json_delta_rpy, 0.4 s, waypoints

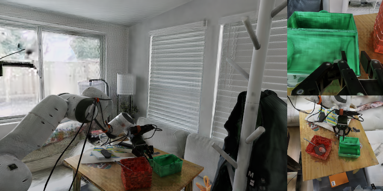R 628 -10 37, -15 -92 -37, -99 15 3, 30. Camera -9 -703 519, 63 76 -14, 77 -63 4

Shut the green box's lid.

{"arm": {"position": {"x": -5.1, "y": -0.7, "z": -3.3}, "rotation": {"roll": -0.1, "pitch": -1.5, "yaw": -0.8}, "grip": 0.00}}
